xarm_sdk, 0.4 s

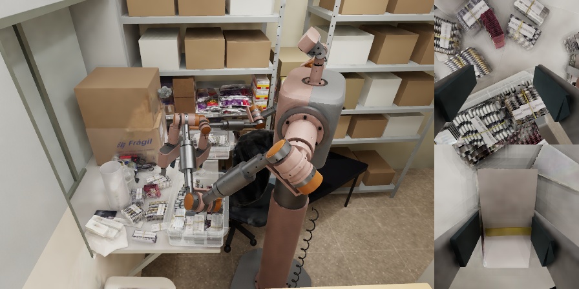R 509 -37 16, 21 -3 -98, -14 -99 0, 45. L 545 186 184, 26 -3 -97, -11 -99 0, 60. Camera -23 995 981, 31 -77 -56, -93 -37 0
right.set_servo_cartesian([509.4, -36.9, 16.2, -180.0, -12.2, -7.8])
right.set_gripper_position(492)
left.set_servo_cartesian([545.5, 185.8, 184.2, -179.8, -15.1, -6.5])
left.set_gripper_position(655)

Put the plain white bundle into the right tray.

right.set_servo_cartesian([509.3, -37.2, 53.5, -180.0, -12.2, -7.9])
right.set_gripper_position(447)
left.set_servo_cartesian([544.9, 182.2, 185.1, -180.2, -15.3, -6.5])
left.set_gripper_position(662)
